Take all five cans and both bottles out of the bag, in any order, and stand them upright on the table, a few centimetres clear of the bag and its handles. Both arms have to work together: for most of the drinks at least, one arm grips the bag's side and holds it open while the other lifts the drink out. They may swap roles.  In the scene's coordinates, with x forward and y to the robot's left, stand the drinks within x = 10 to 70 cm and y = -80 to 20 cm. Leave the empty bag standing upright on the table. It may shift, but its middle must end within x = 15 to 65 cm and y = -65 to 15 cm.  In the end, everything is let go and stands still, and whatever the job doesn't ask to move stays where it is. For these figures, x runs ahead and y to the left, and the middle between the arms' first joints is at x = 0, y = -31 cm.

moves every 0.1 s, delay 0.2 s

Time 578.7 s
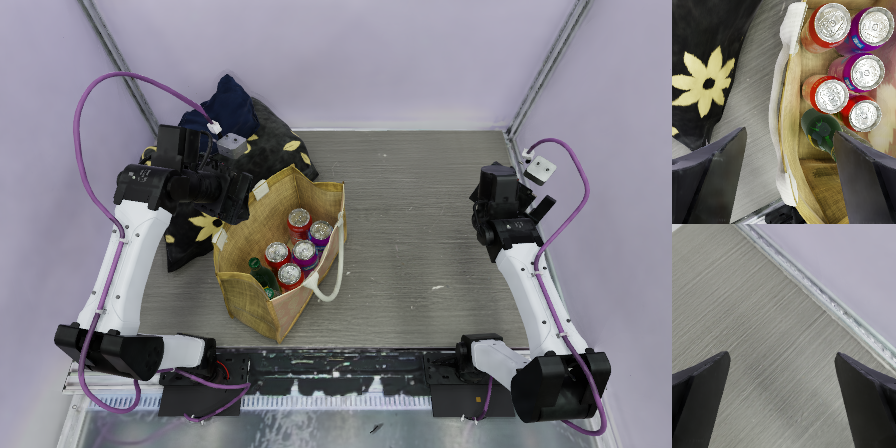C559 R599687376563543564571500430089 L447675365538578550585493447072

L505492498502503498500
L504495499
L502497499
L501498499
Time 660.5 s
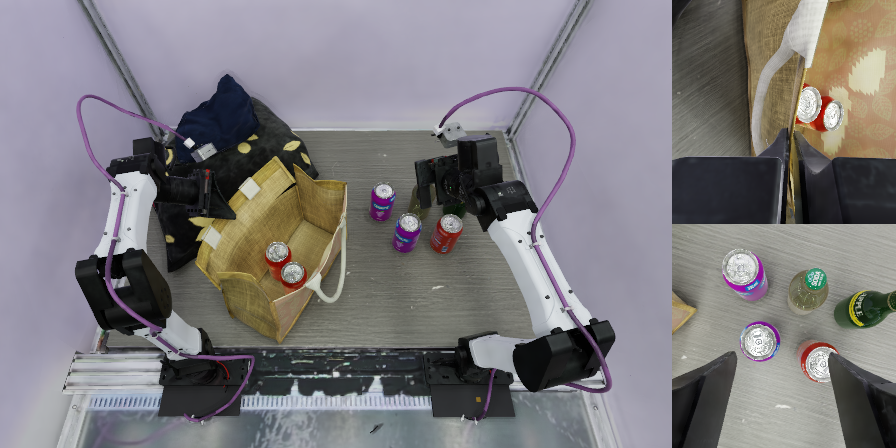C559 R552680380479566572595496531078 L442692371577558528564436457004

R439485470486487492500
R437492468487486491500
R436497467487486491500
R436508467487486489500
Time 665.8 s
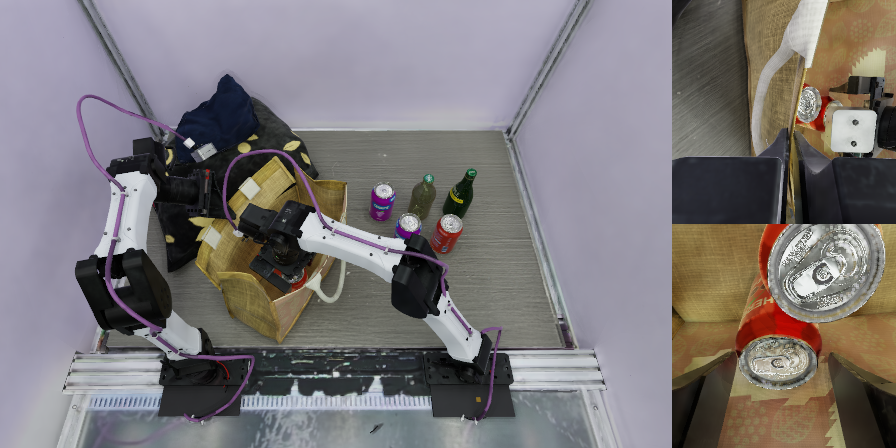C559 R477720342486598512553497585078 L442692371577558528564436457004

R490497504502500505500
R491496503502500504500
R492497502501500503500
R493497502501500503500
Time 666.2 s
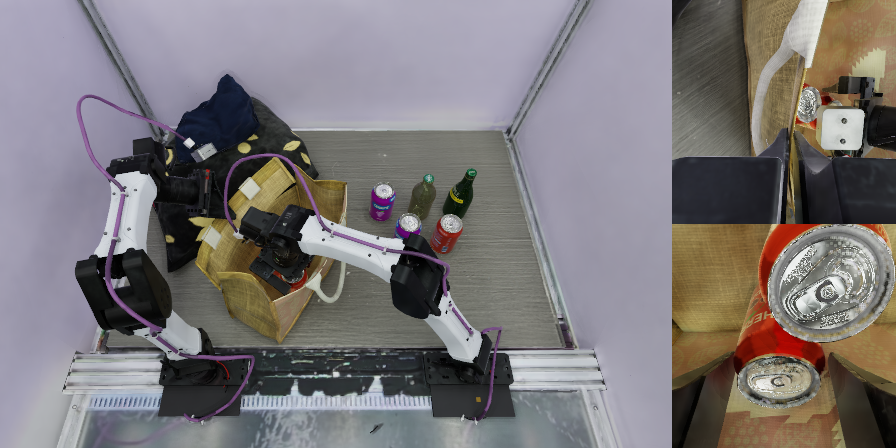C559 R476723343484598513553497585078 L442692371577558528564436457004

R493497502501500503500
R493497502501500503500
R494497502
R495497501
R496497501
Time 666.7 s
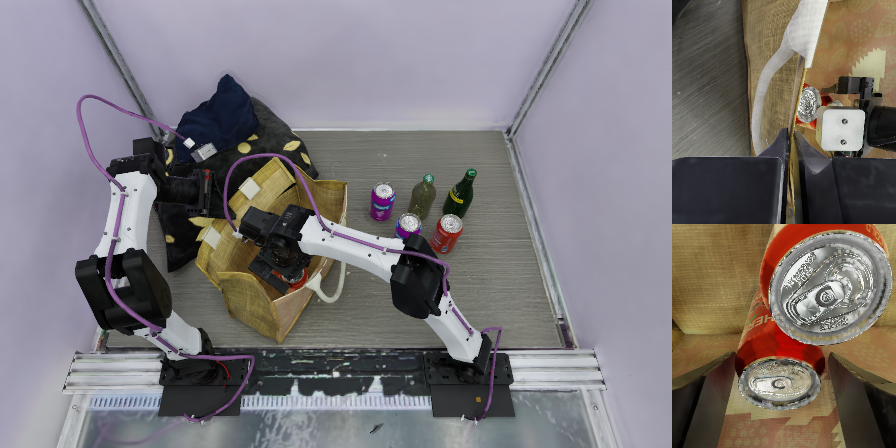C559 R475723343483597514554498584078 L442692371577558528564436457004

R497498501
R498499500
hold
hold
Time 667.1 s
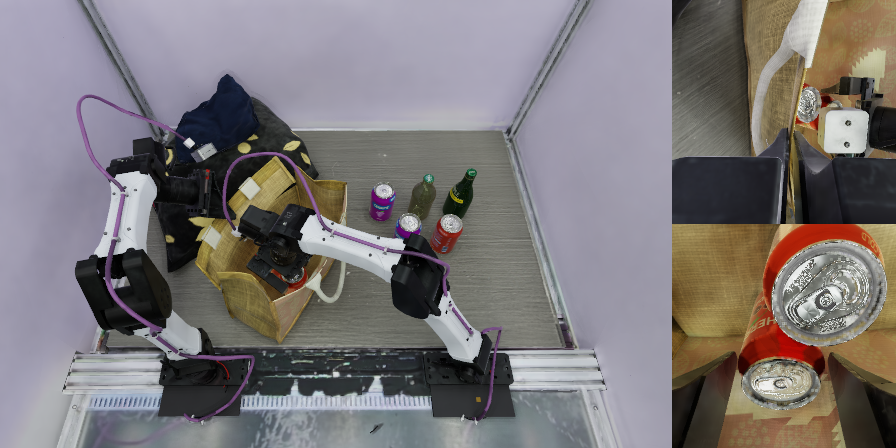C559 R474722343481597514554498584078 L442692371577558528564436457004

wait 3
R501501500500500500460
R501501500500500500460
R501501500500500500460
R501501500500500500460
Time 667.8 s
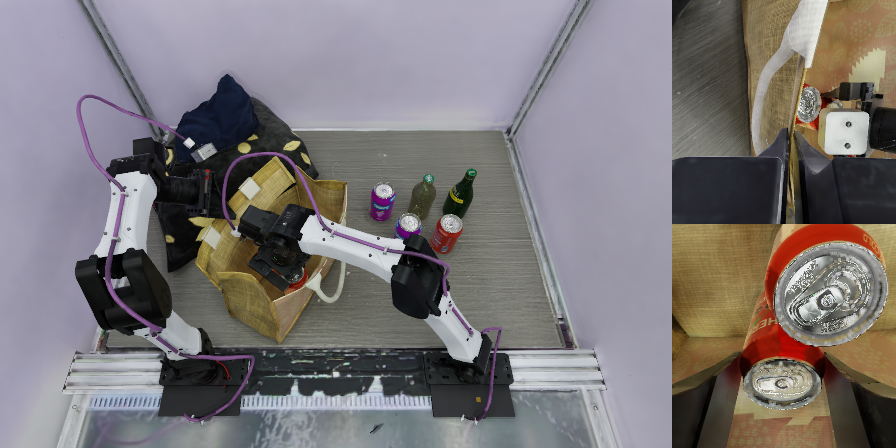C559 R474722343481597514554498584066 L442692371577558528564436457004

R501501500500500500460
R501501500500500500460
R501496500
R501490500
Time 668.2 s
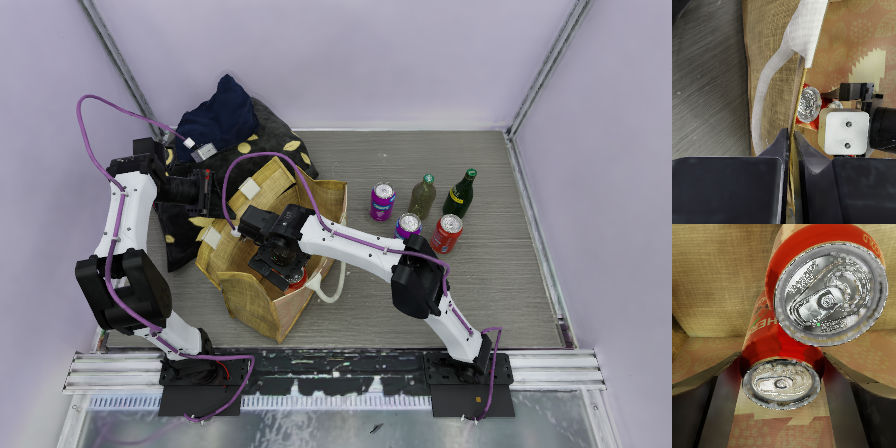C559 R474722343481597514554498584065 L442692371577558528564436457004

R501478500
R501467500
R501453499501500503490
R503451497501501505490
R507446498503502507490
R509435499505503511490
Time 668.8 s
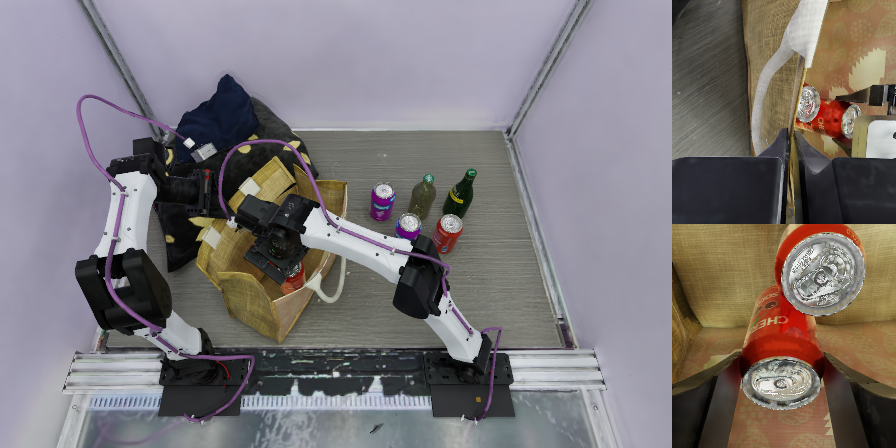C559 R472711343477596515553500585066 L442692371577558528564436457004

R515417503508505517490
R521400507511506522490
R531391514514508525490
R538391519516509526490
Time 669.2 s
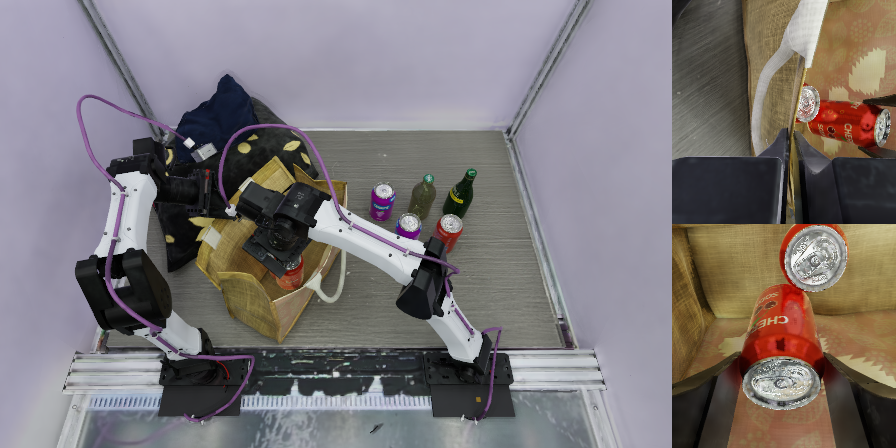C559 R473698343470594518555501584066 L442692371577558528564436457004

R548401525516511524490
R554411528516512521490
R558420530517513519490
R562425530517513518490
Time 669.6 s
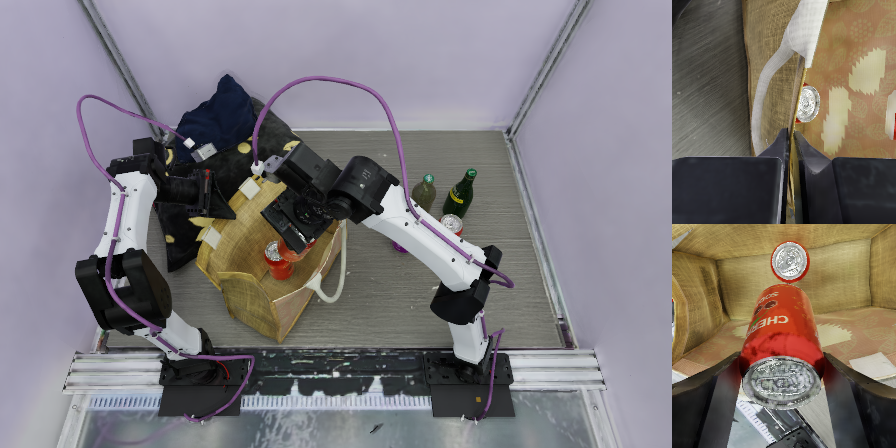C559 R484669346451581532560505580066 L442692371577558528564436457004

R570434530516513515490
R576442530515513511490
R579464529510514505490
R579483527505513500490
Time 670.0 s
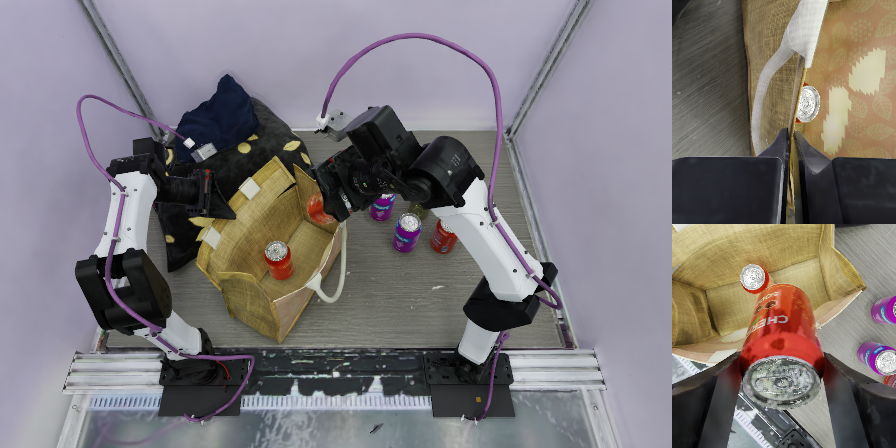C559 R504649354446569549571507570066 L442692371577558528564436457004

R574511520498511494490
R569534513491510489490
R556556503485507486490
R546565498482505486490
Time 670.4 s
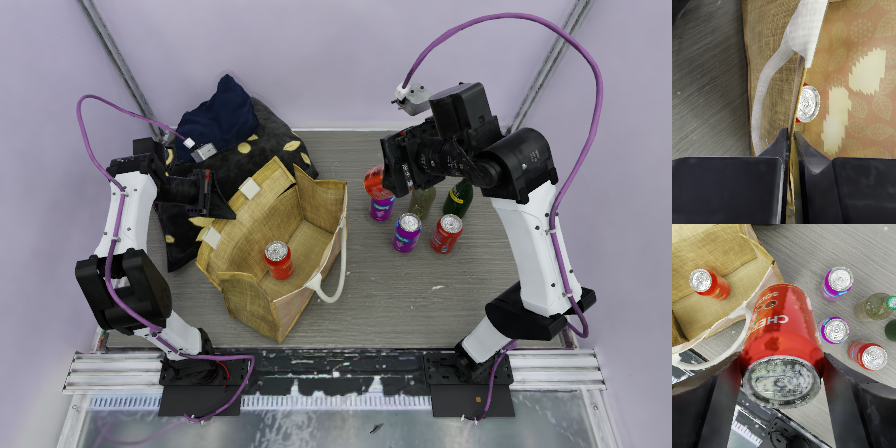C559 R531646362458569559584505554066 L442692371577558528564436457004

R537571494483504487490
R533572493484504488490
R528572494487504490490
R525572499490504491490
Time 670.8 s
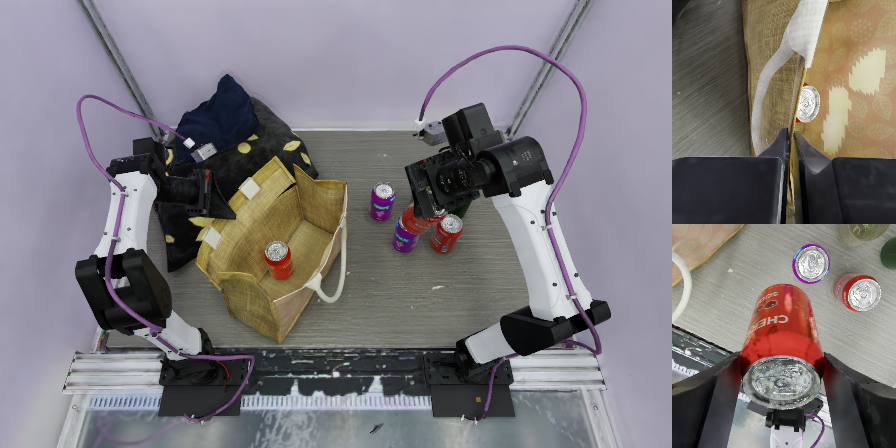C559 R548670357476588541590504544066 L442692371577558528564436457004

R520569504494504492490
R517567508496503493490
R512558511499502494490
R510552512502502496490
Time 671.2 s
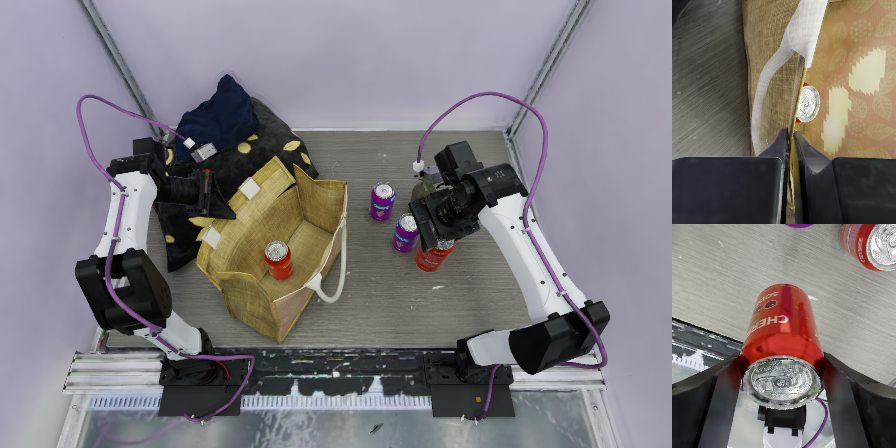C559 R555694350487596524592503539066 L442692371577558528564436457004

R507541513504501497490
R506534513504501498490
R505526513505500499490
R505522512504500499490
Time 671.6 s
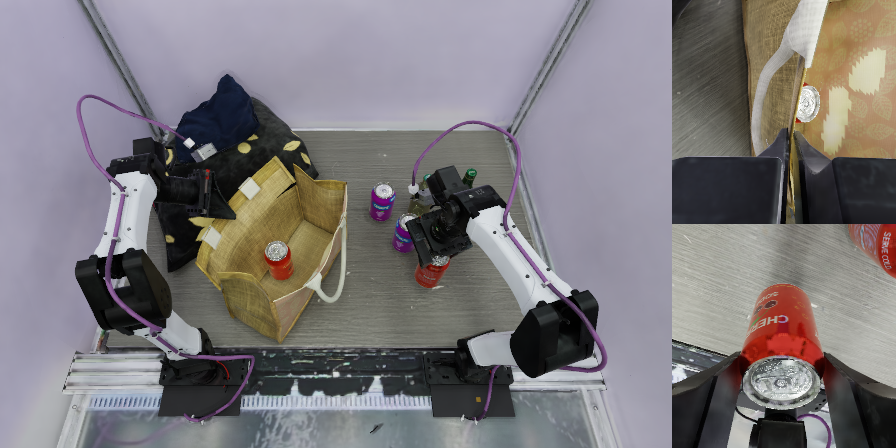C559 R557712350491598519593501538066 L442692371577558528564436457004

R505519509503500499490
R505516508503500498490
R505513507503500498490
R505511506
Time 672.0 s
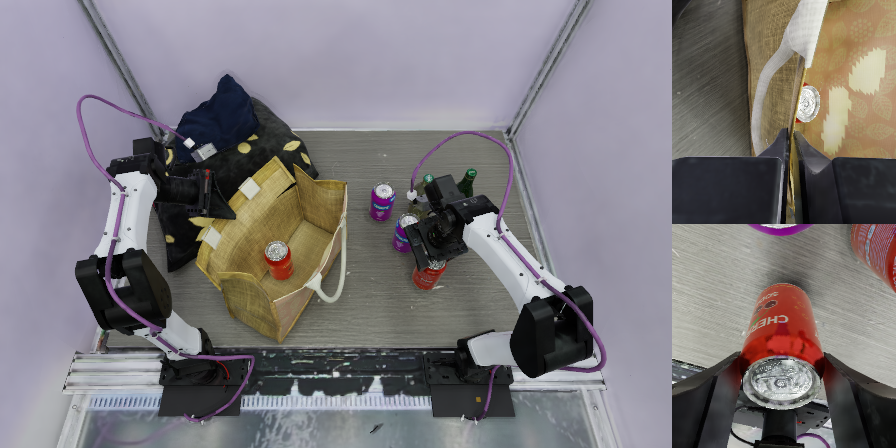C559 R557718351490597521593501537066 L442692371577558528564436457004

R505507505
R505504504
R505503503
R506503502
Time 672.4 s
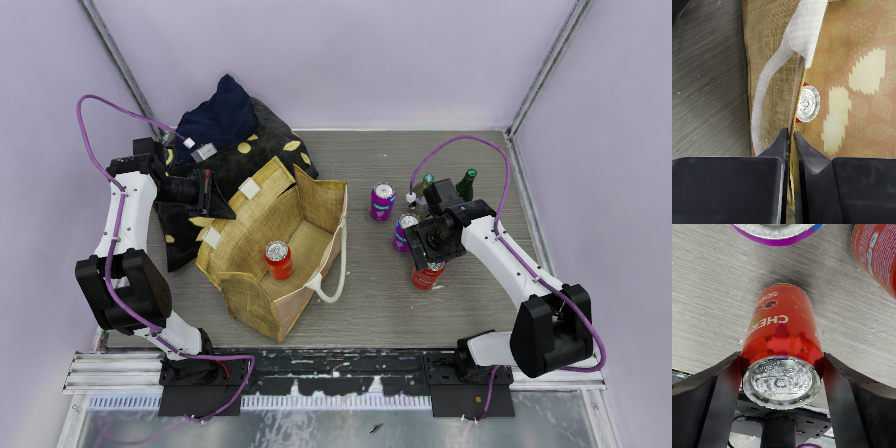C559 R557721352490597523593501537066 L442692371577558528564436457004

R506503501
R506502501
R506502501
R505501501
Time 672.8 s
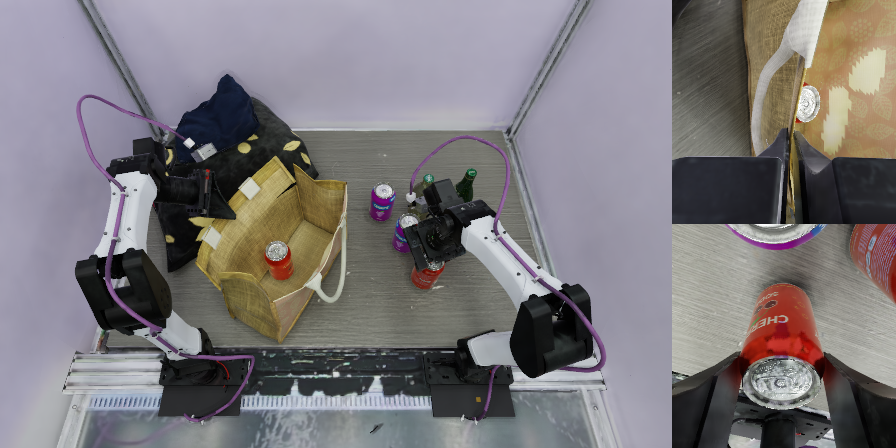C559 R557721352490597523593500537066 L442692371577558528564436457004

R503501501
hold
hold
hold
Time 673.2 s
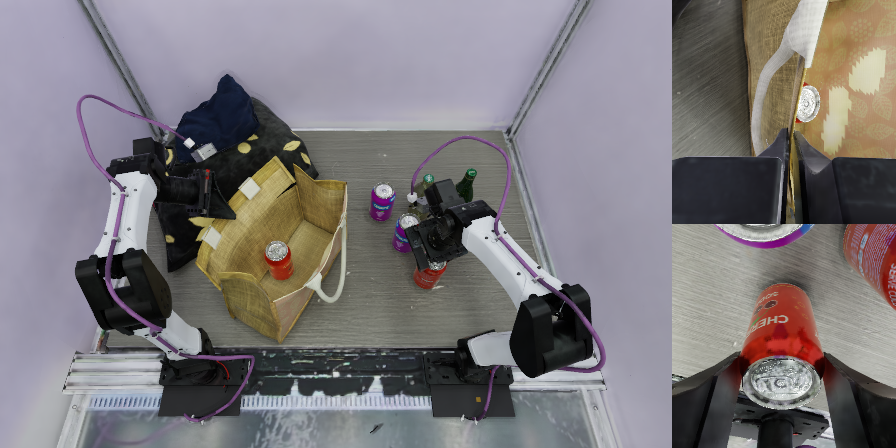C559 R558722352492597524593499537066 L442692371577558528564436457004

hold
R500501500499500500514
R500501500499500500514
R500501500499500500513
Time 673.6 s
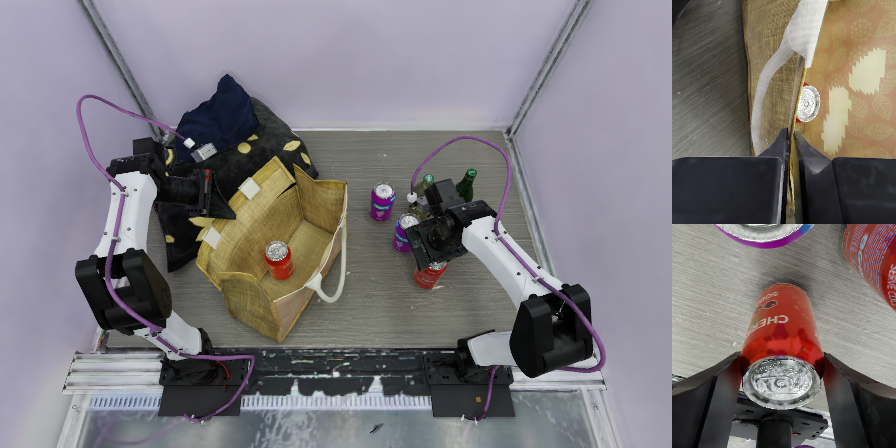C559 R558722352492597524593498537066 L442692371577558528564436457004

hold
hold
hold
hold
